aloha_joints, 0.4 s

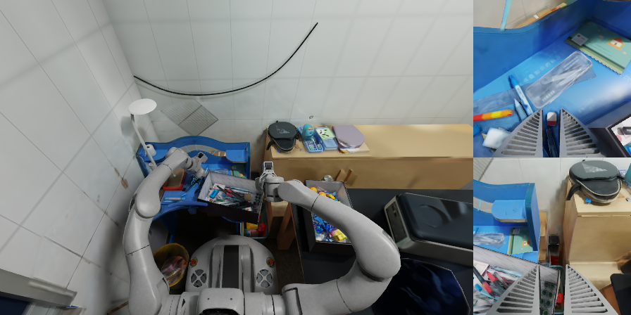R joints 100 -45 -147 -123 172 -22 -50, 552 -178 205, 67 0 -74, 0 -100 0, 38. L joints -52 22 136 -56 -102 51 -34, 710 152 34, 34 -28 -90, -64 -77 0, 26. Camera -73 -59 1041, 69 2 -73, 0 -100 -2
[-0.902, 0.383, 2.371, -0.976, -1.782, 0.898, -0.587, 0.21, 1.749, -0.782, -2.570, -2.147, 3.004, -0.391, -0.870, 0.32]

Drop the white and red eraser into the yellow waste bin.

[-0.897, 0.375, 2.373, -0.960, -1.777, 0.899, -0.601, 0.21, 1.749, -0.782, -2.570, -2.147, 3.004, -0.391, -0.870, 0.33]
